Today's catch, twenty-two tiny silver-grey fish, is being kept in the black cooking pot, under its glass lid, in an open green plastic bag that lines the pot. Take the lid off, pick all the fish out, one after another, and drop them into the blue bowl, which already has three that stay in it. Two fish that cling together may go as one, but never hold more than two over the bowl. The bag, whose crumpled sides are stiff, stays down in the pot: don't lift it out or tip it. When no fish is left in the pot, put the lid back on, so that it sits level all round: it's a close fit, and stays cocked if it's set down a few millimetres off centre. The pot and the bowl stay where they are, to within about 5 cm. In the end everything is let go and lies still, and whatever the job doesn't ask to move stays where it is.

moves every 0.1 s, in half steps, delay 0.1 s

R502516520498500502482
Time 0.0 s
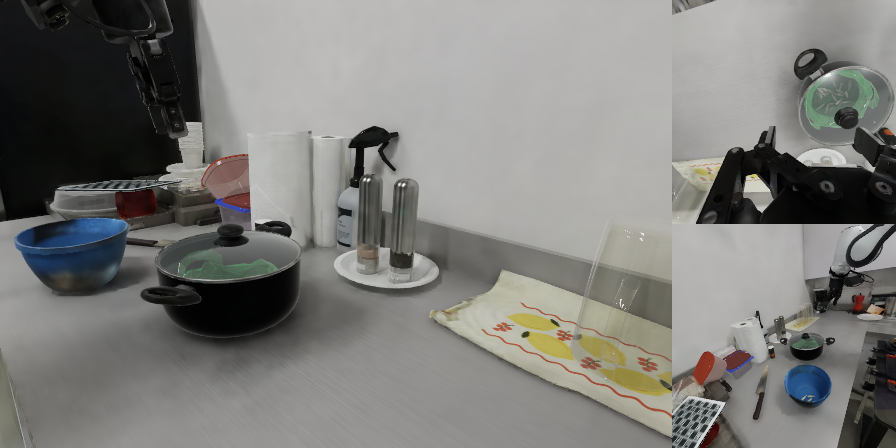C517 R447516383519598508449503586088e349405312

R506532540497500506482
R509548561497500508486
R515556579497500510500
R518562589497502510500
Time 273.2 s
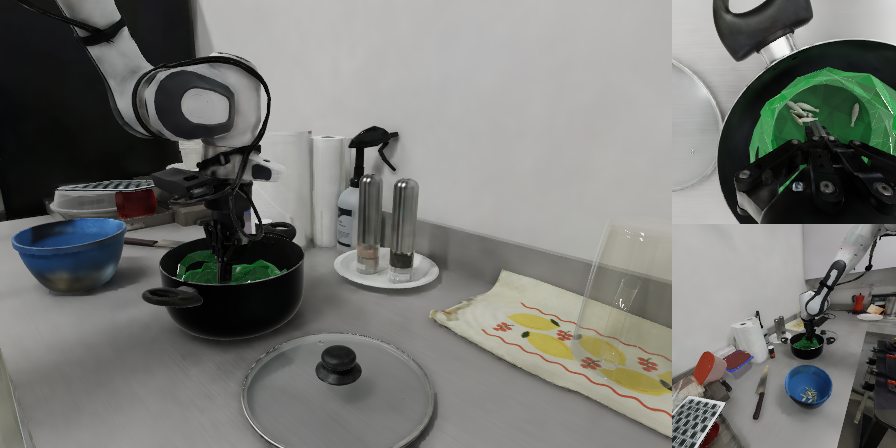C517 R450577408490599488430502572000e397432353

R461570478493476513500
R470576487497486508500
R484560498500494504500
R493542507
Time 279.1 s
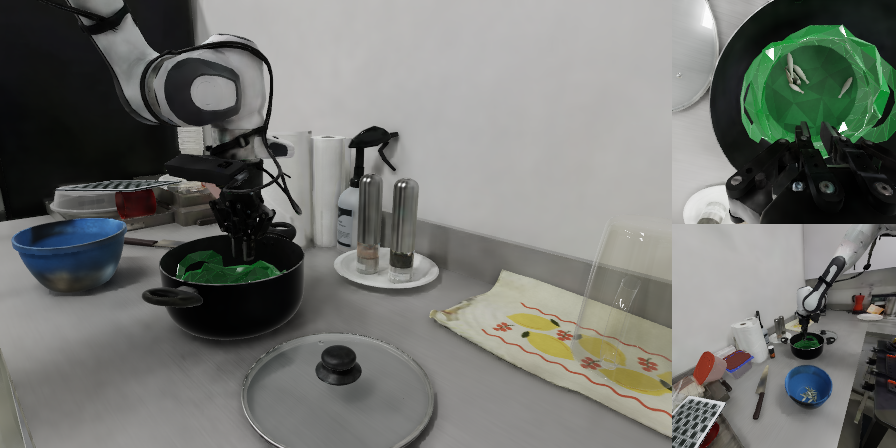C517 R458569420498600500411499545020e398431350

R499506490500448498500
R501506490500448498500
R501506488500446496500
R501506488500446496500
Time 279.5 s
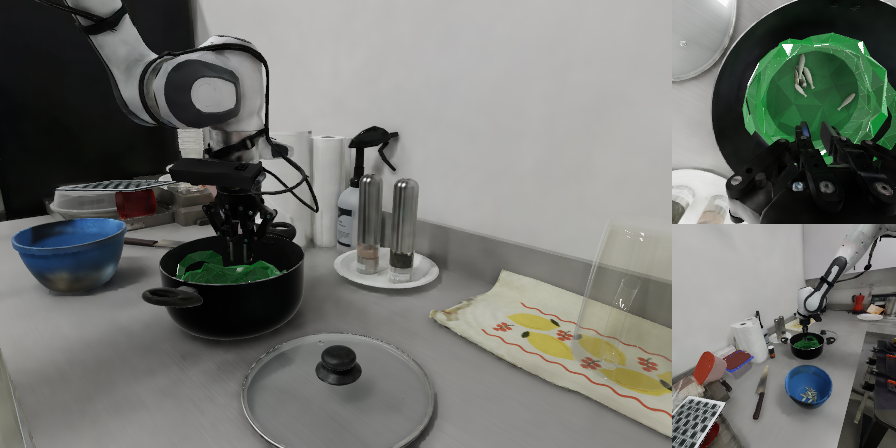C517 R457570419498600500402498520020e399431349

R499506490500446496500
R499506490500448498500
R499506490500448498500
R499506490500446498500
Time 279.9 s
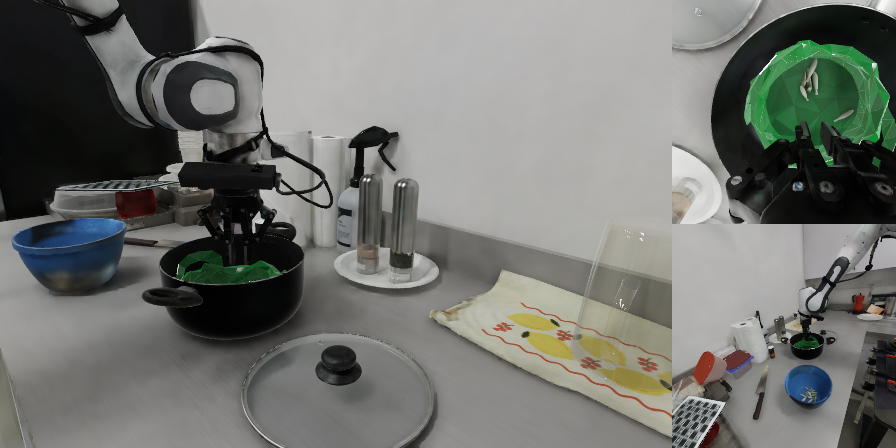C517 R456570418498600500400498494020e401431347

R499506490500446498500
R499506490500446498500
R501506490500448496500
R501506490500448496500
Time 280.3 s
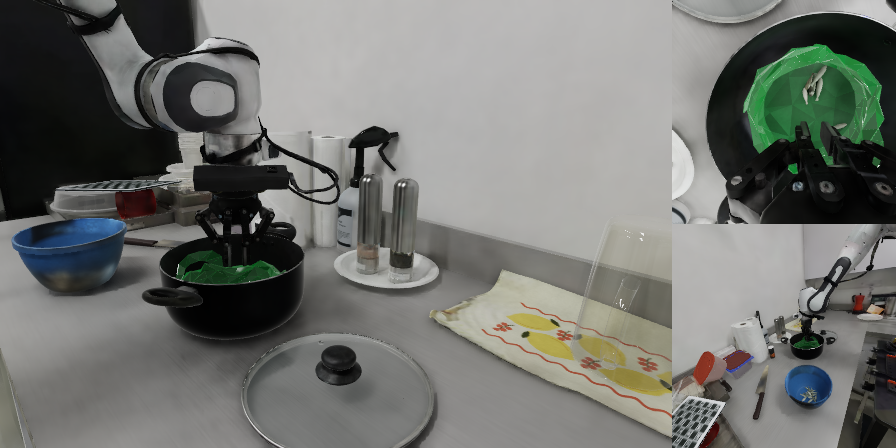C517 R456571417498600500405498468020e402431345

R501506492500462496500
R502504496500476498500
R504504498500488498500
R504502500498494498500
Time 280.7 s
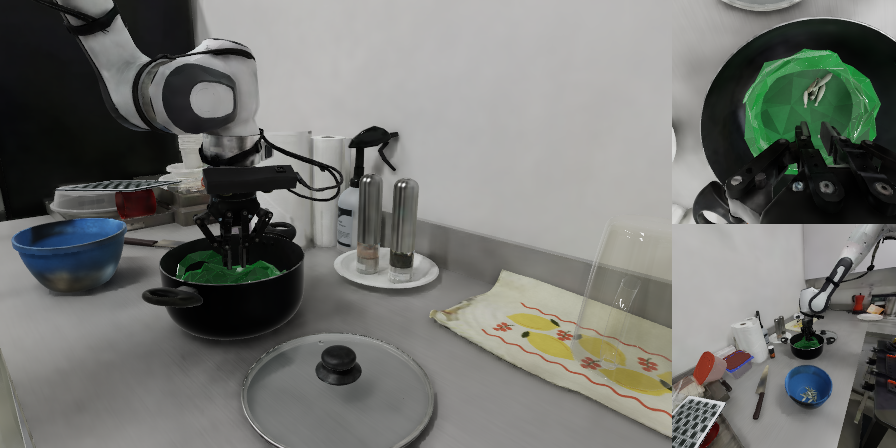C517 R455571416498600500411499454020e403431343

R504502500
R504502500
R504502500
R504502500
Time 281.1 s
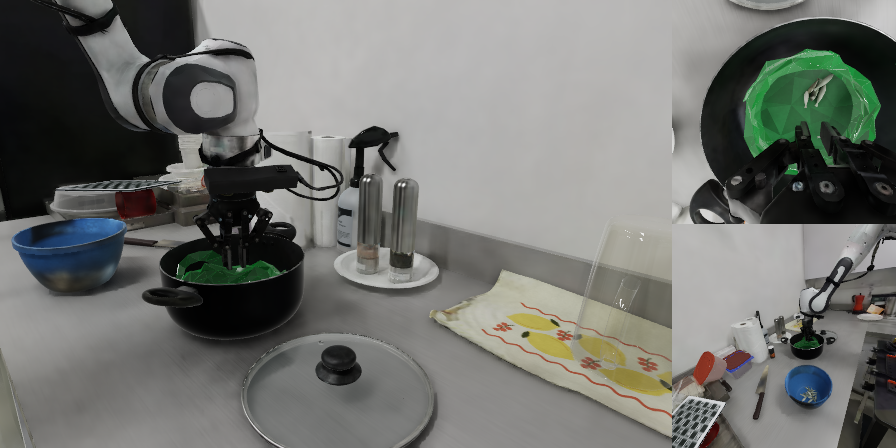C517 R456571416499600500412499452020e403431343

hold
hold
hold
hold
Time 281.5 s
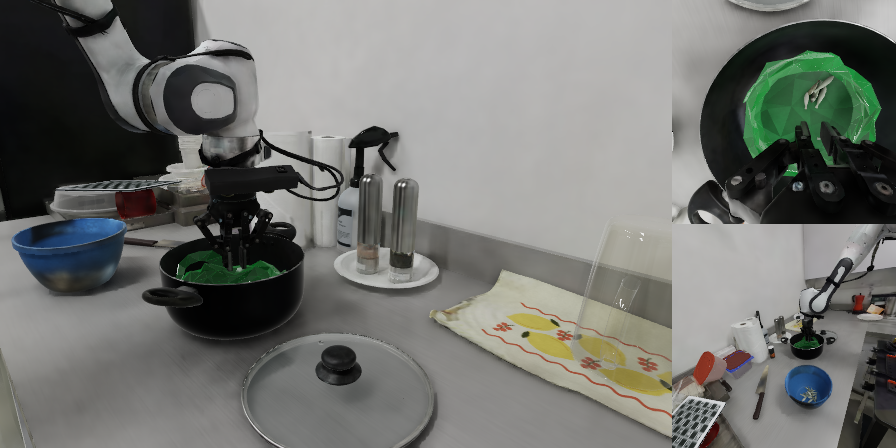C517 R456572416499600500412499452020e403431343

hold
hold
hold
hold
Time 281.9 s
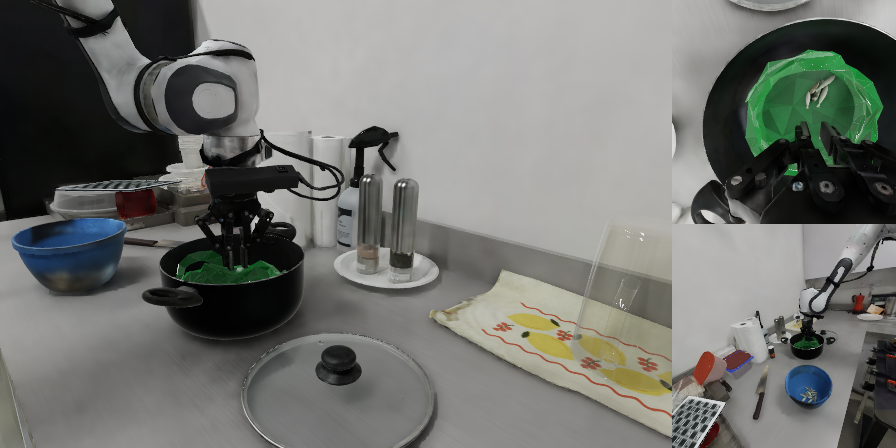C517 R456572416499600500412499453020e403432343

hold
R498522498
R498546500
R500570502
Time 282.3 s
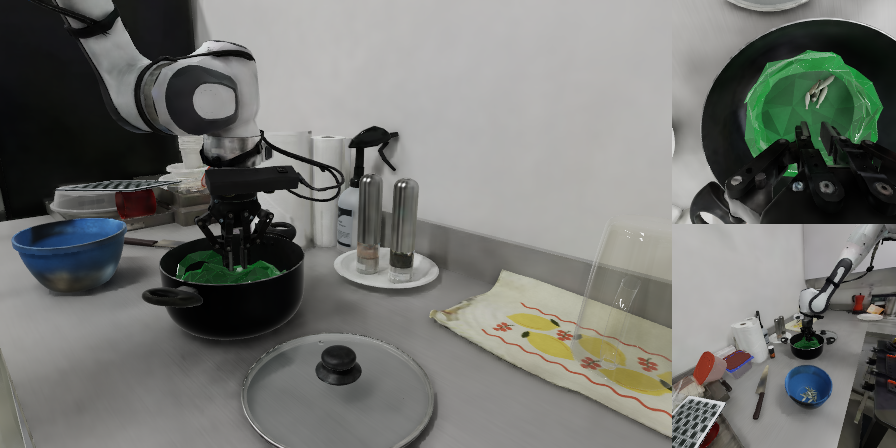C517 R456573416499600499412498453020e404433344

R503586506
R509592507
R509590509504498496500
R511564511503498494500
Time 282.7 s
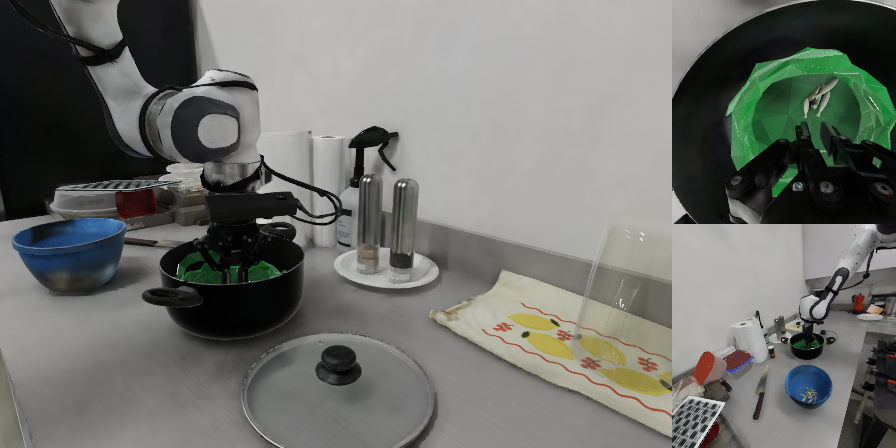C517 R455585415497600498412497453020e408439346

R511538511503498494500
R511516509503498494500
R513502507501500494500
R511498505501500494500
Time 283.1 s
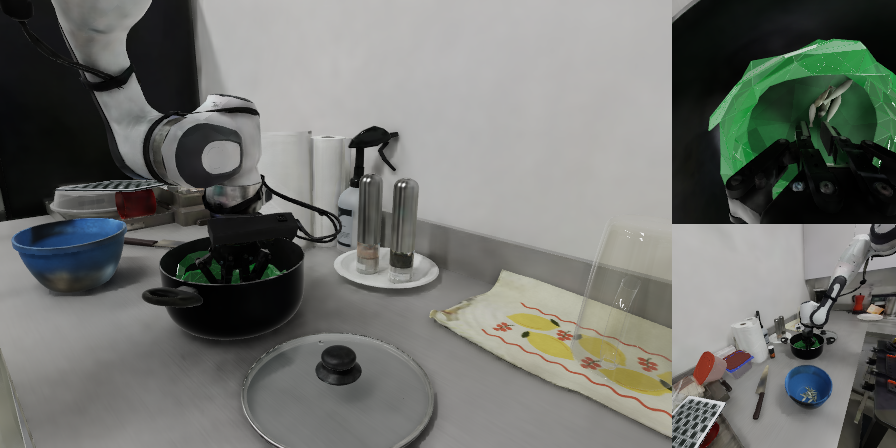C517 R455590416497600499412497452020e410443348

R508500503
R504502502
R502504500
R500506498
